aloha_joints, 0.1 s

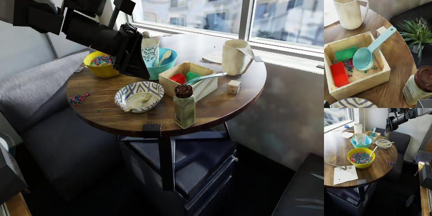R joints -24 98 68 -5 2 1, 432 -198 125, 73 -36 -57, -44 -90 1, 30. Camera 157 -583 367, 51 61 -61, 71 -69 -11
[-0.418, 1.717, 1.190, -0.084, 0.034, 0.011, 0.41]

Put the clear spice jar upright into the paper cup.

[-0.501, 1.708, 1.209, -0.039, -0.033, -0.017, 0.40]
